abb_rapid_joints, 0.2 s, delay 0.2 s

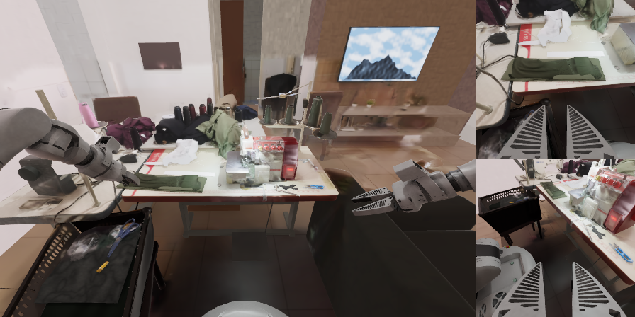R joints -55 -72 -14 -71 32 -5 78, 374 -386 163, 32 67 -67, 90 -44 0, 54. L joints 41 62 9 -93 -72 77 8, 488 446 184, 57 -5 -82, -9 -100 0, 35. Base. Camera -118 26 645, 86 0 -51, 0 -100 0
T_ROB_R: MoveAbsJ [-55.4,-72.0,-14.0,-70.6,32.0,-4.5,78.4], vmax, fine, tool0;
T_ROB_R: g_MoveTo 53.6;
T_ROB_L: MoveAbsJ [40.9,61.9,8.6,-92.6,-71.8,77.4,8.1], vmax, fine, tool0;
T_ROB_L: g_MoveTo 35.2;
Set_base [0.0,0.0,0.0];

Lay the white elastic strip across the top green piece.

T_ROB_R: g_MoveTo 54.0;
T_ROB_L: g_MoveTo 35.9;
Set_base [20.0,-0.7,0.0];
